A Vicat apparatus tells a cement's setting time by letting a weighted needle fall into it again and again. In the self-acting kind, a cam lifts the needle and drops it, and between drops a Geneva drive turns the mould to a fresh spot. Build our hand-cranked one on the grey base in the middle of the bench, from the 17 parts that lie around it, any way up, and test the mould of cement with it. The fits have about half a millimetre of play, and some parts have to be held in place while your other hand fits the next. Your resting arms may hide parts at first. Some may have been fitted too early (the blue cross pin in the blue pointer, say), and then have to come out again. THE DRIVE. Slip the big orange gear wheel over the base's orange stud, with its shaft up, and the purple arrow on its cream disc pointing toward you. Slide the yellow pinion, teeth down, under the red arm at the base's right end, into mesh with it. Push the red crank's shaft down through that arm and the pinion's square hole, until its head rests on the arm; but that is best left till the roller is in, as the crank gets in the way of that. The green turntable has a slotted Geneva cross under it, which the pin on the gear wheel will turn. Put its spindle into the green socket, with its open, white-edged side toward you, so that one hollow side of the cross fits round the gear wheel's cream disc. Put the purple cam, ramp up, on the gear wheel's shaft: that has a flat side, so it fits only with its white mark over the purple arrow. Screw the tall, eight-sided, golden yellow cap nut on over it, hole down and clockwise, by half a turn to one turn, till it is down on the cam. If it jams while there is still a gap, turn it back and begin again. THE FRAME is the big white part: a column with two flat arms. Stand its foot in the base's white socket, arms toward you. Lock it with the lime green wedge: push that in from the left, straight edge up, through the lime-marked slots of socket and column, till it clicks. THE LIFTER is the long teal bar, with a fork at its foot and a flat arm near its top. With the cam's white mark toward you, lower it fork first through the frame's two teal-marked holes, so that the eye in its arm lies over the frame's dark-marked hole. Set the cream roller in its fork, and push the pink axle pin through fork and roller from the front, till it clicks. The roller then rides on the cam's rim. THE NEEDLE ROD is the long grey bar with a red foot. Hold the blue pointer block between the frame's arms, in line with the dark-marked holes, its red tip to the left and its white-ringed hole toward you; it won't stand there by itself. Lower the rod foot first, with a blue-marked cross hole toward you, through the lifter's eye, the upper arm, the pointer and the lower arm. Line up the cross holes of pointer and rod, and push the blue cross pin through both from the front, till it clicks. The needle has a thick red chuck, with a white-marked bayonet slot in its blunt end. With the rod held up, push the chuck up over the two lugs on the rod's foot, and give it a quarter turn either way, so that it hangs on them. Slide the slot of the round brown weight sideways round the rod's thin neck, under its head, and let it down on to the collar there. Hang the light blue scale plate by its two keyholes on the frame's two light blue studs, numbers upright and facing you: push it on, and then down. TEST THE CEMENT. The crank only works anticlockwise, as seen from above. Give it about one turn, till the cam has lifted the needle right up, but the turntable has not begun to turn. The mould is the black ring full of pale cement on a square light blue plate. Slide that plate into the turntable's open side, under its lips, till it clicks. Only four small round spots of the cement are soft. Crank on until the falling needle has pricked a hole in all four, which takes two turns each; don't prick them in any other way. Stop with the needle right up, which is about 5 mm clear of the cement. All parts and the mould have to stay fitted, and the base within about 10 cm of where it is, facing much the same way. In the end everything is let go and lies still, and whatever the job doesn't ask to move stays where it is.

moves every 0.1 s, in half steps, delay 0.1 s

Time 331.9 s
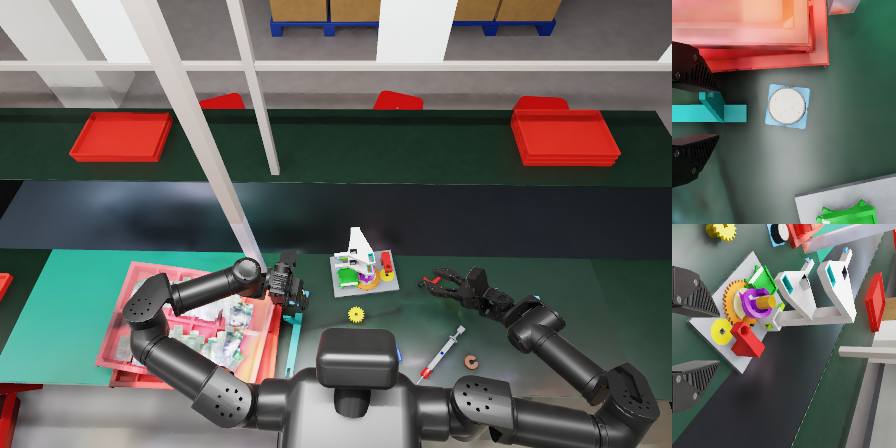C558 R568786372437553557567500574043e634714259 L456802353499600501599501488041e381718313

hold
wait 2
L502506500
L502514500
L500534498
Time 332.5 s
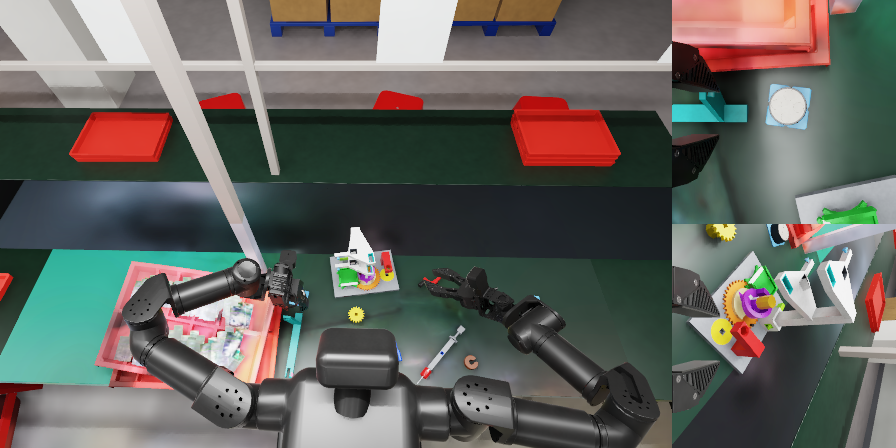C558 R568786372437553557567500574043e634714259 L456803353500600501599500489041e380718313

L500550496
L500562494
L500564494
L500564494
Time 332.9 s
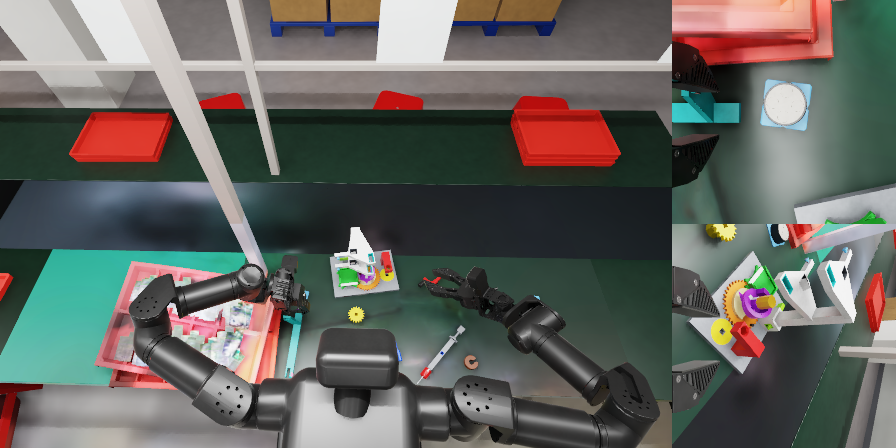C558 R568786372437553557567500574043e634714259 L456813353500600501599500489041e382721315

L500564496496498500500
L498556496
L498546496
L500536496
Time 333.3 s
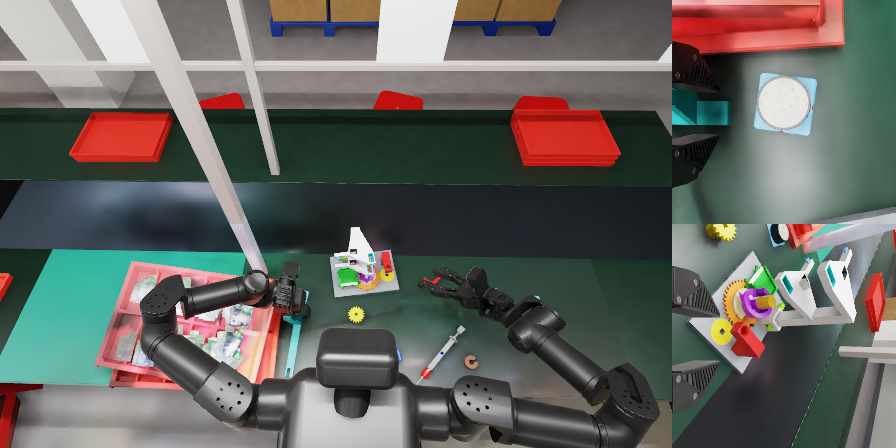C558 R568786372437553557567500574043e634714259 L456824353500600500599500489041e384725317

L500534496
L498520498
L498508496
L500502498500500500460
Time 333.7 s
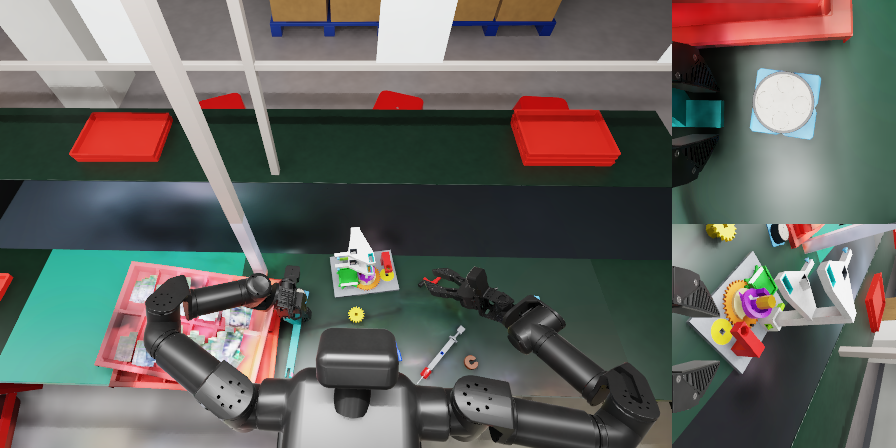C558 R568786372437553557567500574043e634714259 L456830353500600500599500489041e385727317

L500500498500500500460
L502500498500500500470
L500500498500500500476
L500500498500500500475
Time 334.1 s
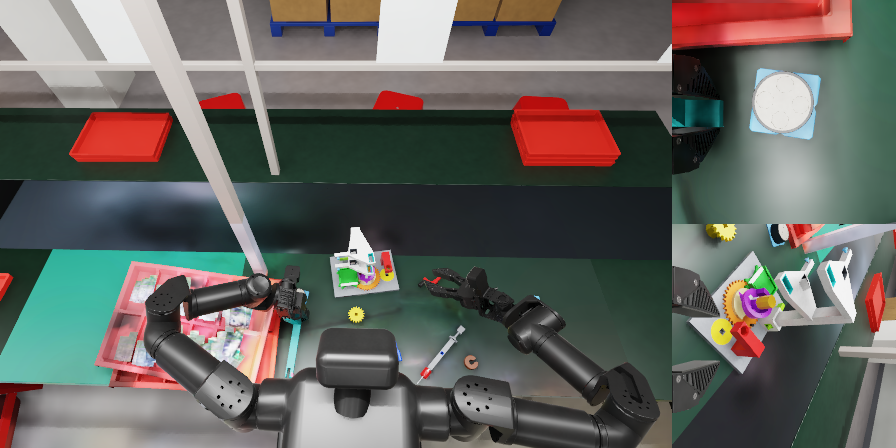C558 R568786372437553557567500574043e634714259 L456830353500600500599500490026e385727317

L500500498500500500475
L500496500
L500490500
L500474502
L502460502
L502448506
L502442506e489492487
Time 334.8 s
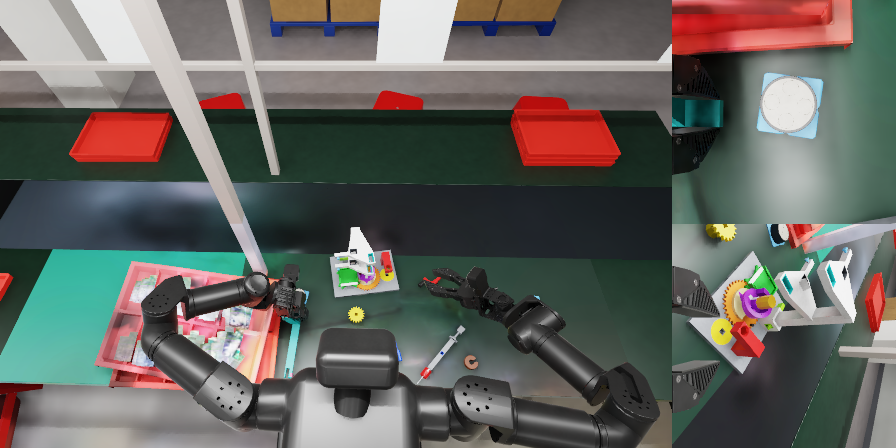C558 R568786372437553557567500574043e634714259 L455824352499600499599500490026e384726316

L502462508e493500490
L506488506
hold
hold
